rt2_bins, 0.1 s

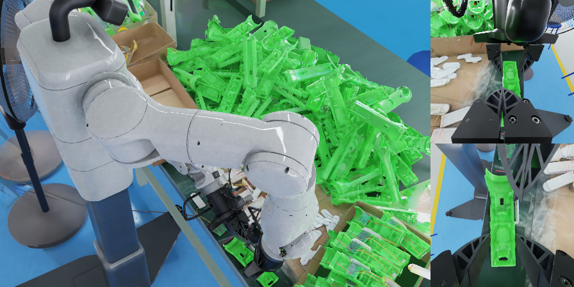R 236 -350 22, -3 26 -97, 99 14 0, 40. L 244 -274 52, 15 -73 -67, -98 -19 -1, 0. Camera -205 -829 1141, 37 59 -71, 85 -53 0

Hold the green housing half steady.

0 128 128 128 128 128 128 255 128 128 127 128 128 128 255
